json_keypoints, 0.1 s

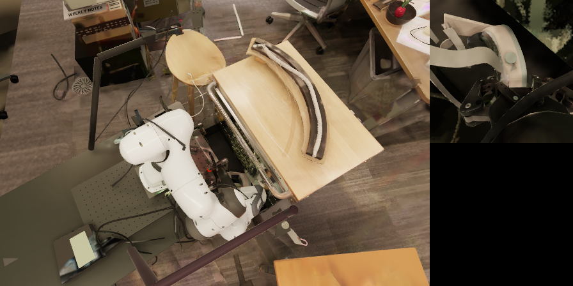R 301 -225 215, 40 39 -83, 71 -71 1, 72. Camera -3 -391 1685, 19 34 -92, 87 -49 0
{"arm": {"points": [253.4, -271.4, 314.6, 268.4, -192.2, 214.5, 333.5, -257.3, 215.1]}}

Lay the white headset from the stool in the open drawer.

{"arm": {"points": [255.5, -272.7, 311.4, 265.3, -188.2, 211.3, 340.9, -263.8, 212.0]}}
